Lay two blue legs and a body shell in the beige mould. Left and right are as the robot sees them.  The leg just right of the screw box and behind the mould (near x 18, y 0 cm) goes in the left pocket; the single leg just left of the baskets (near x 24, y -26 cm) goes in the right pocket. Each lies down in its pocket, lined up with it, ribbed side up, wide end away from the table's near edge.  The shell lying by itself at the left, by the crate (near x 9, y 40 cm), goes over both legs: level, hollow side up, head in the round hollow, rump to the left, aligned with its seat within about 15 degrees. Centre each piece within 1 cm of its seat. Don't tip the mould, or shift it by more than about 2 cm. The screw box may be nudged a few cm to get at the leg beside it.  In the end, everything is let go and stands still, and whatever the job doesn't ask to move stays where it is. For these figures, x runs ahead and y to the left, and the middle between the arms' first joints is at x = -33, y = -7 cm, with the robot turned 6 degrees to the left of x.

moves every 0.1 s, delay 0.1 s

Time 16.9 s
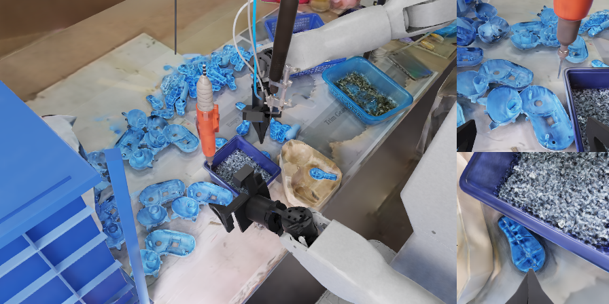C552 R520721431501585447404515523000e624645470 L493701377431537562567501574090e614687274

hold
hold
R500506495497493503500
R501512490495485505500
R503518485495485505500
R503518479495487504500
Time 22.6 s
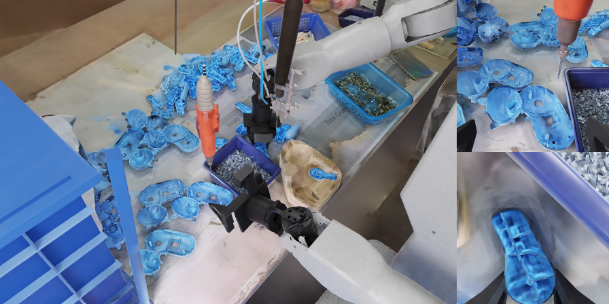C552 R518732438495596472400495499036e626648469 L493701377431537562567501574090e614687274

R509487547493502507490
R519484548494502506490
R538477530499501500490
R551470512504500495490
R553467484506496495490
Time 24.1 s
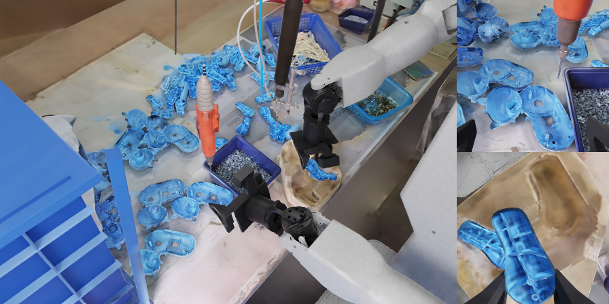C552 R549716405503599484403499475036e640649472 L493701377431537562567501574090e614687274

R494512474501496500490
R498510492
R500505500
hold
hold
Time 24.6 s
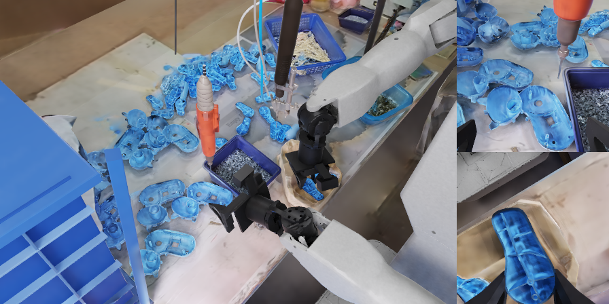C552 R547720395504599484405499470036e632654467 L493701377431537562567501574090e614687274

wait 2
R500506503500499499490
R499511503
R498513504500499498490
R500511500
R500507498e502509493
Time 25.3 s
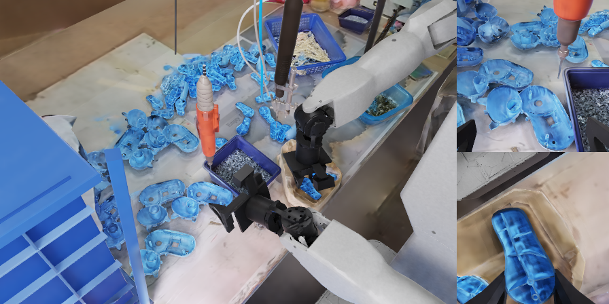C552 R546723397506599485405501470036e632654466 L493701377431537562567501574090e614687274

R501506497499499499490e504510493
R503509496
R501508498
R500507498
R501506498
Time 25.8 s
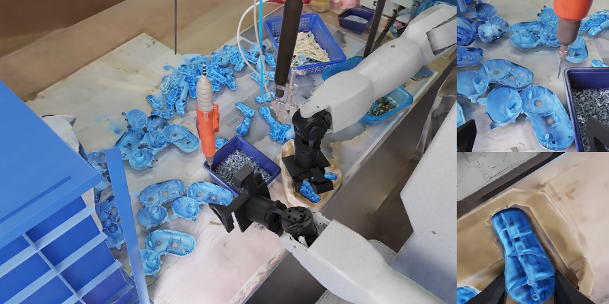C552 R546727397507599485405502469036e633657464 L493701377431537562567501574090e614687274

R500503498499499500514
R500501498499499500507
R500500498499499500505
R501500498
R500500498
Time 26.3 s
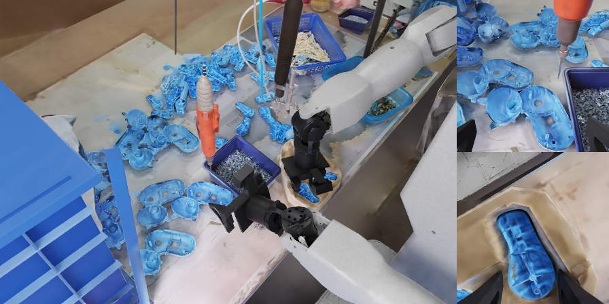C552 R546728397507599484405502469044e633658464 L493701377431537562567501574090e614687274

hold
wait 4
R501488500 L494503491497500496500
R501476500 L488506481494501493500
R512469511496506500500 L477511471489497489500
R521465522492511501500 L469512468487494487500
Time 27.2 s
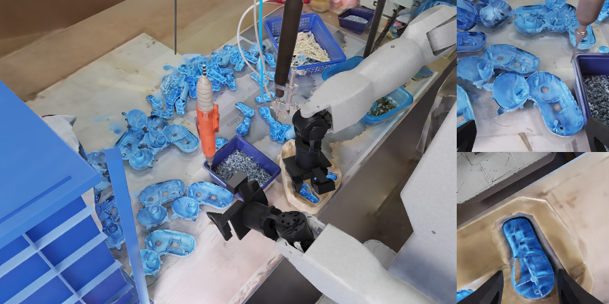C552 R547724395508598482405501468044e635657465 L491705371435548559567500574090e612688274

R538477542488517499500 L462513474487487487500
R544489543487518498500 L458514479487481488500
R539495533489515498500e565491510 L474509492493487493500
R540494529489514498500e565489507 L481506502496489495500
R532495523491511498500 L490505499497493497500e450496457
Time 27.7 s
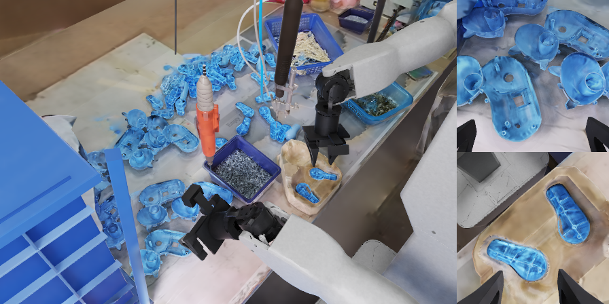C552 R559713408501593464401497490044e657652471 L475710361435568534550504587090e599694284

R531495526491512499500 L480510490492488495500e435496459
R526495522493510499500 L481509488492490497500e445496468
R531493524491511499500 L481507492492490497500e457499488
R534492529490513499500 L482504497494491497500e469502504
R526495523493510499500 L488500500497495499500
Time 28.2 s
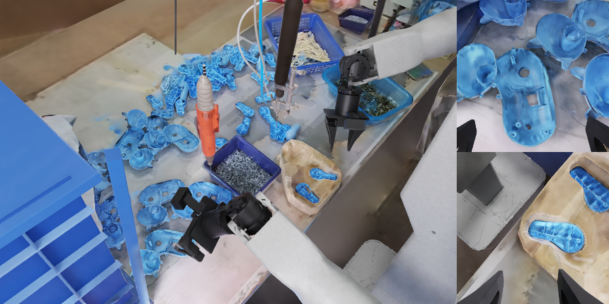C552 R572710418492586449401497510044e678646473 L470714357435574518536509593090e583693274

R522498518496507498500 L496499503
R516496512495506499500
R510496507497504500500
R508500507
R502500502
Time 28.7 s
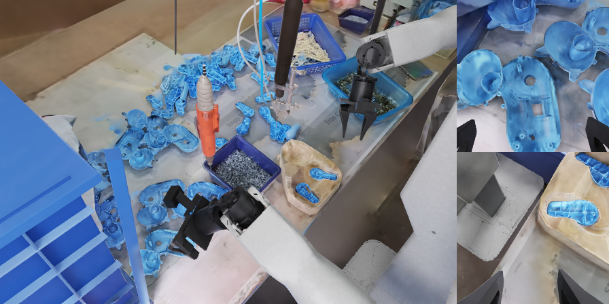C552 R581708426488582444402500521044e691639472 L467714358435575515533510594090e579693276

hold
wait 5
L496512500500502500493
L494521500500503500493
L493522496
L494518496
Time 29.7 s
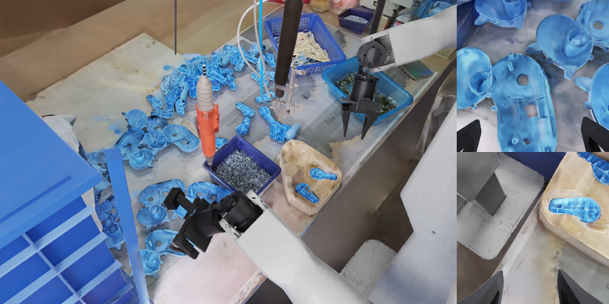C552 R581708425488582444402500521044e692639472 L466719359436575517536510593082e577693274

L496514498e488495487
L498512500500501500500e487494486
L496509498
L495505496
L498505499
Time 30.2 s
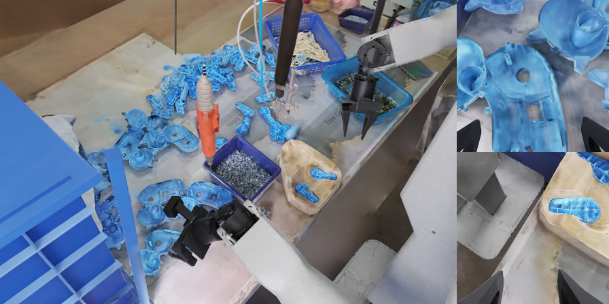C552 R581708425488582444402500521044e692639472 L465726358436575517538511592082e573691269

L498506500e493497493
L498506499e492496492
L498505498500500500474
L496503497500499501474
L498503499500499501486
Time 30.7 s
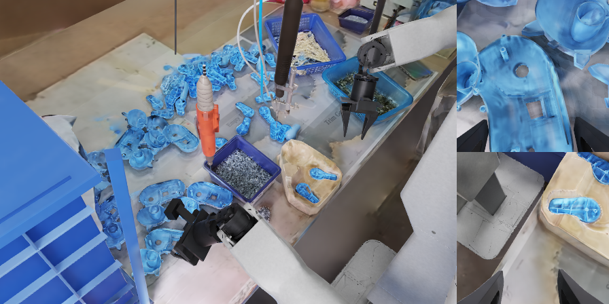C552 R581708425488582444402500521044e692639472 L466729359437575518538510592068e571690268

L499502499500500500491
L499501498500500500491
L498501498500500500491
L499501498
L499501498
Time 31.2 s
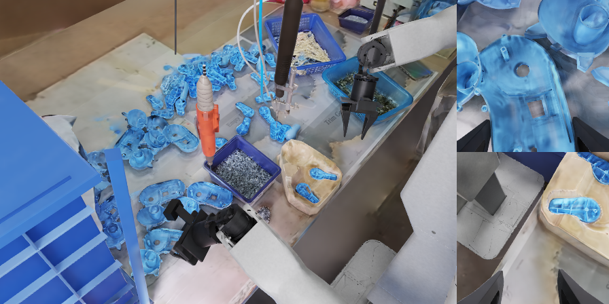C552 R581708425488582444402500521044e692639472 L465729359436575518538510592066e571690267

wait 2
L501488500
L501474501
L513463507500506500490
L524455516501512501490
L540468519501523501490
L547483516501531501490e457454428
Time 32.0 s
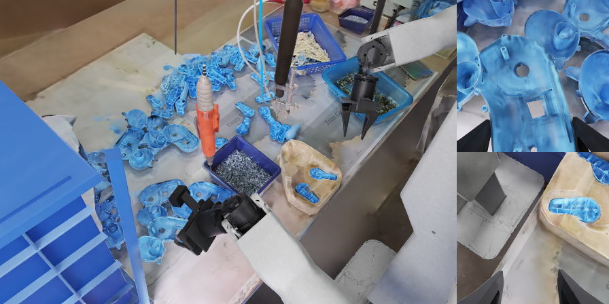C552 R581708425488582444402500521044e692639472 L471716362439575525547510588066e570688263

L553490513499537501490e436436417
L562489516499544501490e421422418
L573485522500552501490e407409423
L586485525500559500490e397400431
L597488528499566500490e391396444
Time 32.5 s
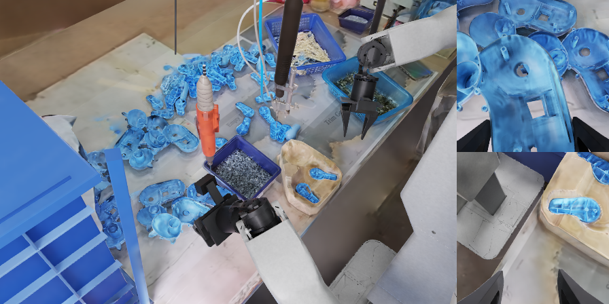C552 R581708425488582444402500521044e692639472 L485713368450574545574510567066e555674245

L606489530498571500490e388397458
L613491534498577500490e389406475
L619494536497581500490e393419492
L617494540497584500490e400438511
L612497539497583501490e411457528
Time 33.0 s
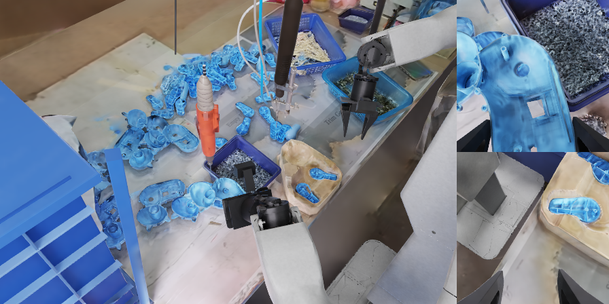C552 R581708425488582444402500521044e692639472 L508712380479573565597509522066e537661239

L606501540496582502490e423478545
L604505543496583503490e432496562
L601508543496581503490e439506572
L596511544495580504490e444514582
L587510540495575505490e450517584
